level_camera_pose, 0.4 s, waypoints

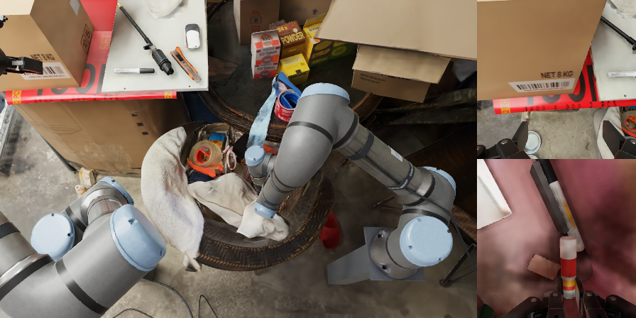R 109 1408 426, 21 94 -25, 68 -33 -65, 18. L -544 699 550, 1 88 48, 100 1 -2, 88. Camera 1137, -1 92 40, 100 1 0
R527852356521594475568467435018 L364675387501588548600501498088

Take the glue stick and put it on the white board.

R525816355498598481577489438000
